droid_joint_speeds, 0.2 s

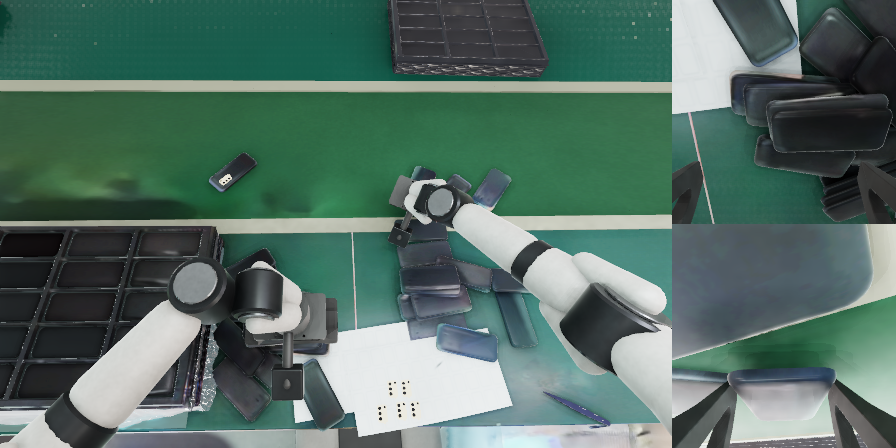R joints -48 1 -57 -42 -80 -12 -50, 616 -88 19, 47 -22 -86, 45 89 1, 53. L joints -4 73 -7 -141 -23 -52 -92, 302 180 139, -3 0 -100, 1 100 0, 90. Camera 187 128 754, 45 -3 -89, -4 -100 2

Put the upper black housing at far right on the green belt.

[0.04, -0.13, 0.15, 0.21, -0.19, -0.06, 0.09, 0.53, 0.00, 0.00, 0.00, 0.00, 0.00, 0.00, 0.00, 0.01]
